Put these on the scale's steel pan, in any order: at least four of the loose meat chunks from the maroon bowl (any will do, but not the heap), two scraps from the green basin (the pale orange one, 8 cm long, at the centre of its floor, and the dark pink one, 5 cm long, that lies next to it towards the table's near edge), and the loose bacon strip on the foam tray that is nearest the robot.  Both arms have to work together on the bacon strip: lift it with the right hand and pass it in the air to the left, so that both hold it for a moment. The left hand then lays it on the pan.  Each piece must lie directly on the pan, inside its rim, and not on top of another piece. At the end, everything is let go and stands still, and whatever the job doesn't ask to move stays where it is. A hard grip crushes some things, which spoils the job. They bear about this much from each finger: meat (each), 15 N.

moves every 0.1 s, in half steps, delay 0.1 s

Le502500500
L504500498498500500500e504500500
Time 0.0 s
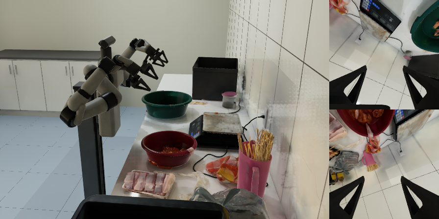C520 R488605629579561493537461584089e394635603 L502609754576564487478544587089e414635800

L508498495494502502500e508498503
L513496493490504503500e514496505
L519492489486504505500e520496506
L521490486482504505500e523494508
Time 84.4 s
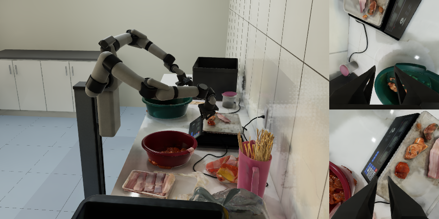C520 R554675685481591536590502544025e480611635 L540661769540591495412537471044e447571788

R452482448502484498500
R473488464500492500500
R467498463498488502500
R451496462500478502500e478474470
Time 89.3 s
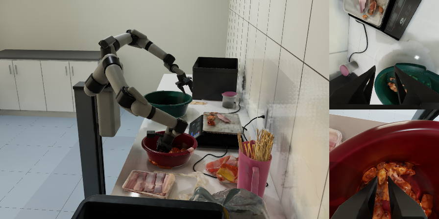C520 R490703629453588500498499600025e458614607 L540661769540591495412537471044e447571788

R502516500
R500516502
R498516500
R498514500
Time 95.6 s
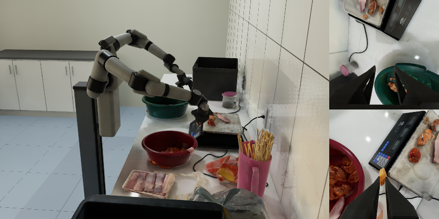C520 R548674669493589546589484543013e471599622 L540661769540591495412537471044e447571788

R555504534504522496500
R557504541504524494500
R537502537506514494500
R530506524504516496500
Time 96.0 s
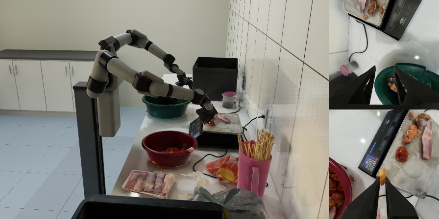C520 R557675675500588548593482532012e475602627 L540661769540591495412537471044e447571788

R533508515504520496500
R530506520504518496500
R526504522504514496500
R523502518504512496500
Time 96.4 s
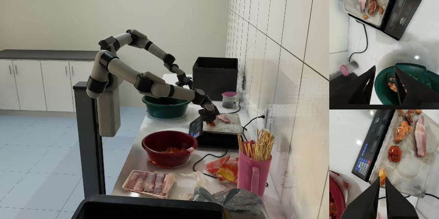C520 R561677678507588548596481521012e476603630 L540661769540591495412537471044e447571788

R517506511504512496500
R511508507504510496500
R510512507504508496500
R509512509504508498500
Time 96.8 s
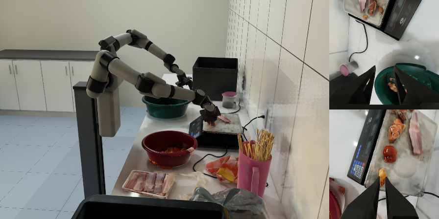C520 R564678679511587548597479514012e477604631 L540661769540591495412537471044e447571788

R507510509502506498500
R505504510502504498511
R508498505502502496511
R506500504502502498508
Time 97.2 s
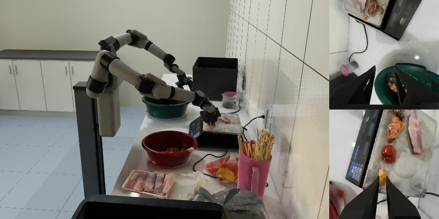C520 R565679680513586549597479511019e477605631 L540661769540591495412537471044e447571788

R506500504
R504498504
R504500502
hold
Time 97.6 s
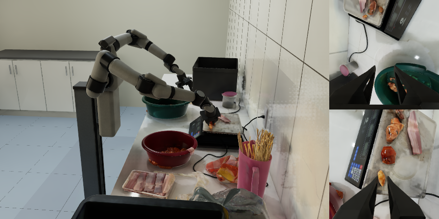C520 R565679681513586549597479511023e477605632 L540661769540591495412537471044e447571788

hold
hold
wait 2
R498480498
R494462496500504500500
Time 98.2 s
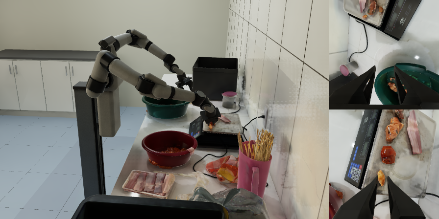C520 R565679681513586549597479510023e477605631 L540661769540591495412537471044e447571788

R471462480496512504500
R451474464494518506500
R449488458491516507500
R452492452494514506540
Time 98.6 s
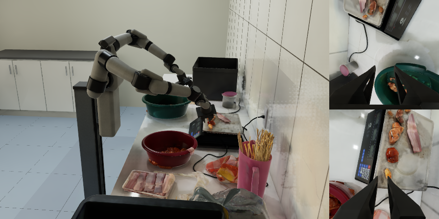C520 R558675678514587547598483503023e472598625 L540661769540591495412537471044e447571788

R447488458496514504540
R437492457494512504539
R464494469496508502520
R464492469496508502508
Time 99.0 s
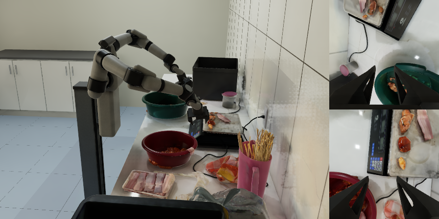C520 R547674671514589543599486495072e464592618 L540661769540591495412537471044e447571788

R449496466496512504500
R435498457496514506500
R464498467496510504500
R466502469496510504500
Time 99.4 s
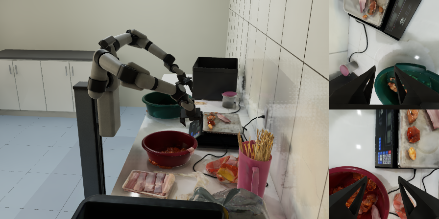C520 R537674665515590541599489488075e458588613 L540661769540591495412537471044e447571788

R450510470494514506500
R435518459493518508500
R462510471496510504500
R468514475496510504500
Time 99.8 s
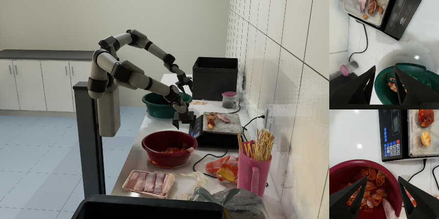C520 R528677660515592537598492480075e452586610 L540661769540591495412537471044e447571788

R458528473494514506500
R442538467493518508500
R464524477496512506500
R471530484498510506500
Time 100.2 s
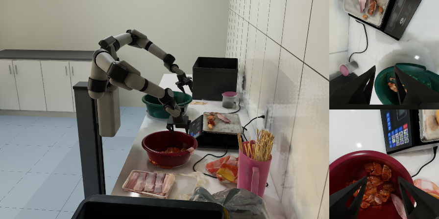C520 R520682654515594532595494470075e448585608 L540661769540591495412537471044e447571788

R465546481498512506500
R458554479495514508500
R463540483497510508500
R477530490498508506500e497520490
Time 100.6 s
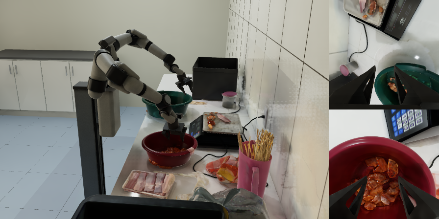C520 R514690651514595529593497463075e448588607 L540661769540591495412537471044e447571788

R481530492498508504500
R481532492498506504500
R485524493498504504500
R489518491498504502500
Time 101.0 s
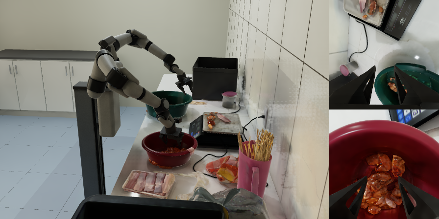C520 R511696650514595527591499458076e448591605 L540661769540591495412537471044e447571788

R489518493498504502500
R489516493
R489516491498504504500
R491516491
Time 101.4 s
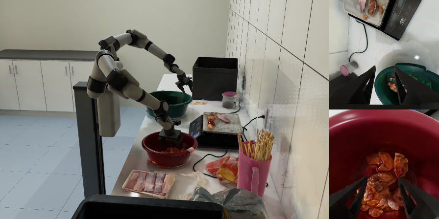C520 R510698649514595526590499457076e448593605 L540661769540591495412537471044e447571788

R490516493498504502500
R492510497
R492506497
R494502498
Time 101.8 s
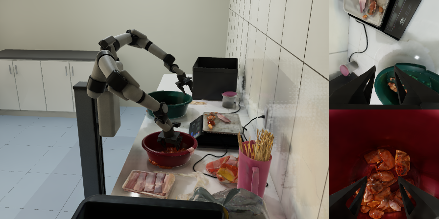C520 R509701648514596525589499455076e448594605 L540661769540591495412537471044e447571788

R496502498
R494502500
R494502500
R496502498
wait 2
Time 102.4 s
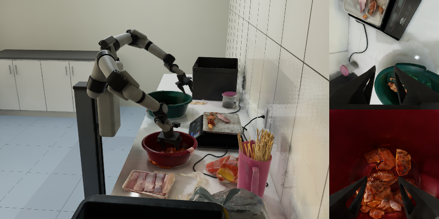C520 R508701648514596525589499454076e448594605 L540661769540591495412537471044e447571788

R498506502
R500512500
R500510500
R502510498
R504512498
R504510500
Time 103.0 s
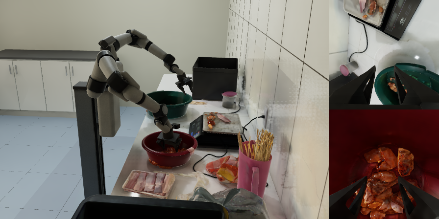C520 R507703648513596525589500454076e449595605 L540661769540591495412537471044e447571788

R504510502
R506510502
R506508500
R506508502
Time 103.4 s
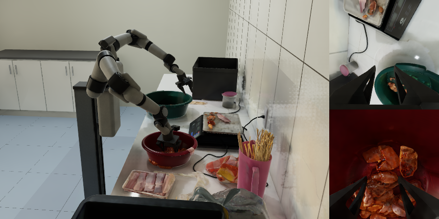C520 R507705647512596524588501453076e449597605 L540661769540591495412537471044e447571788

R508510503
R506508502
R506506504
R508506503
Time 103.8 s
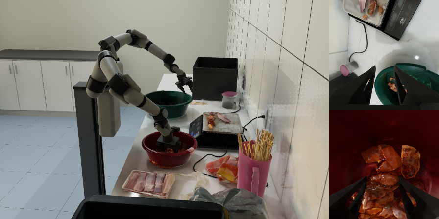C520 R507707647512596524588501453076e450598605 L540661769540591495412537471044e447571788

R508510503
R508510503
R500500500500500500500
R500500500
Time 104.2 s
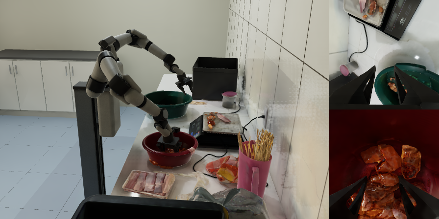C520 R508708648513596525588500453076e450598605 L540661769540591495412537471044e447571788

R500498500
R500496500
R500496500
hold
R498496500
R498496500
R500496500500500500495
R502496500500500500495
R500496500500500500494
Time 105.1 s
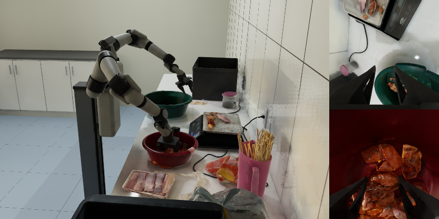C520 R507708648512596524589500454073e450598605 L540661769540591495412537471044e447571788

R502498500500500498494
R502498500500500500494
R502498500500500500494
R500498500500500500495
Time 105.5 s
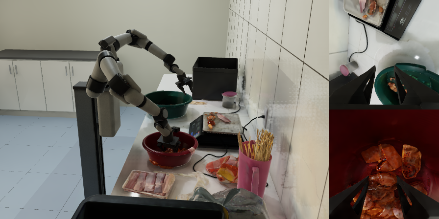C520 R507707648513596524589500454064e450598605 L540661769540591495412537471044e447571788

hold
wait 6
R502476500
R504452500
R529420510502502494500
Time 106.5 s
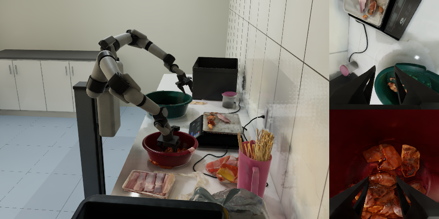C520 R507705648512596524588500453063e449596605 L540661769540591495412537471044e447571788

R547404518503502490500
R564400527503502488500
R574404530501502488500
R562434529501502492500
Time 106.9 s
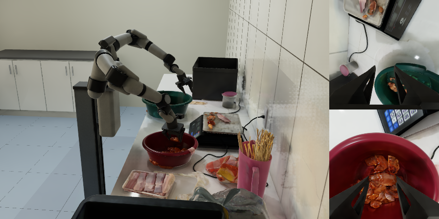C520 R516687651518595524587496451063e448589606 L540661769540591495412537471044e447571788

R552458528502500494500
R527484512
R510496505
hold
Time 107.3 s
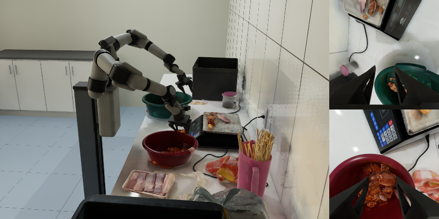C520 R524680655522594525587493451063e450587608 L540661769540591495412537471044e447571788

hold
hold
hold
hold
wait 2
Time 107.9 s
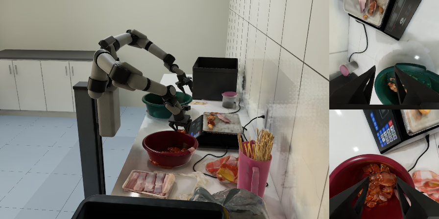C520 R524680655521594525587493451063e451587608 L540661769540591495412537471044e447571788

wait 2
R521490510500502496500
R545480520500502494500
R562478531501502492500
R562484533500502494500
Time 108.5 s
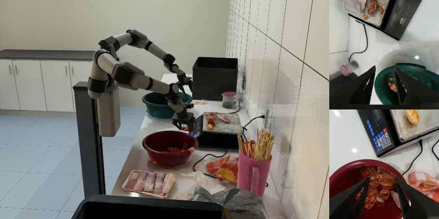C520 R529677656524594525586492450063e453587610 L540661769540591495412537471044e447571788

R559490535502502494500
R536494523
R536500521500502496500
R552500522
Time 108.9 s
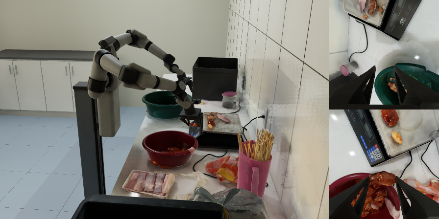C520 R541674662528592526585488449063e461590615 L540661769540591495412537471044e447571788

R566496533500502494500
R540498529
R536504525
R553506520500500498500
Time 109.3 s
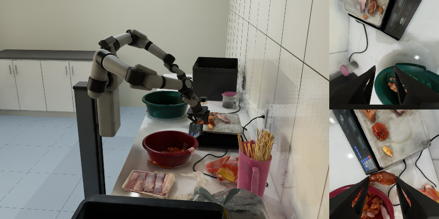C520 R551673668531591526584486447063e467593621 L540661769540591495412537471044e447571788

R568500531500500494500
R538502531
R538506531500498496500
R554508528500500496500
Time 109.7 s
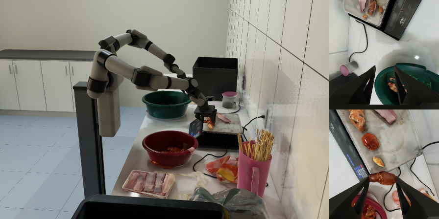C520 R562673671534591525583484446063e474596628 L540661769540591495412537471044e447571788

R565506535502500494500
R539504535
R530508530502498496500
R534512521
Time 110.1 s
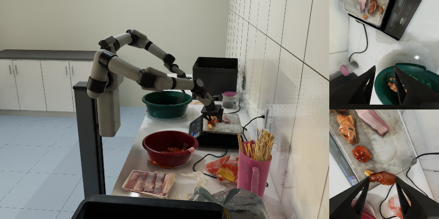C520 R571673676536590525582483445063e478599636 L540661769540591495412537471044e447571788

R536510521500500494500
R528508526
R522508522
R519506514500498496500
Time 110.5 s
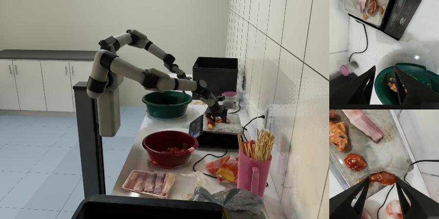C520 R578675679538589525581481444063e482602643 L540661769540591495412537471044e447571788

R511504511
R507508509
R508510505
R508514505
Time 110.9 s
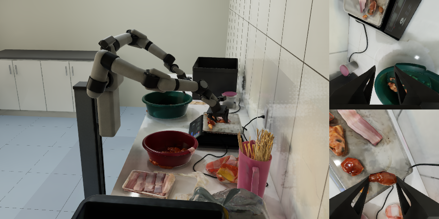C520 R581676680539589525580480444063e483603646 L540661769540591495412537471044e447571788

R508514507502500496500
R507512509
R506508504500498496511
R506500502498498496511
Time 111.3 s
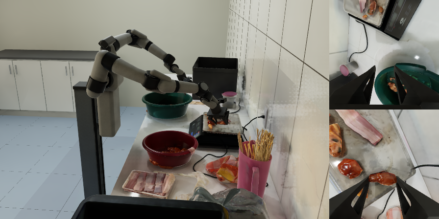C520 R581679681539588526580481444065e483605648 L540661769540591495412537471044e447571788

R504498500498498496507
R504498500
R504498500
R504498500
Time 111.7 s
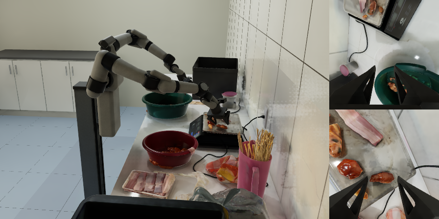C520 R581679681539588526580480444072e483605648 L540661769540591495412537471044e447571788

R504498500
hold
hold
hold
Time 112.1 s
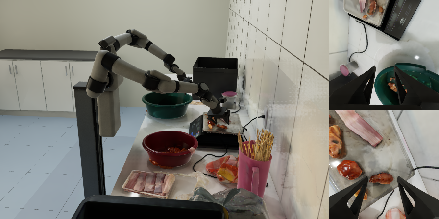C520 R582678681541588526580479444072e483605647 L540661769540591495412537471044e447571788

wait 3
R500482500
R500464500
R483468493500484504500
R465484487498468506500
R446496470497464508484
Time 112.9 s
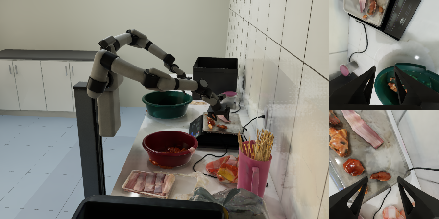C520 R580673681539588529585478451072e482602644 L540661769540591495412537471044e447571788

R435498461495466508484
R458494471498480504492
R458492475500484504500
R440496477500476504500
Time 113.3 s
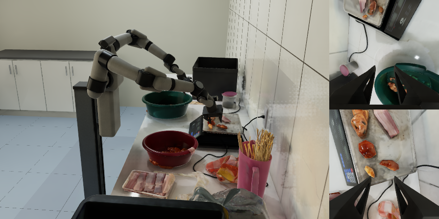C520 R571674675531589532593479468056e477598634 L540661769540591495412537471044e447571788

R428498468498474506500
R433498457498478506500
R433496463498476506500
R440496471498478506500
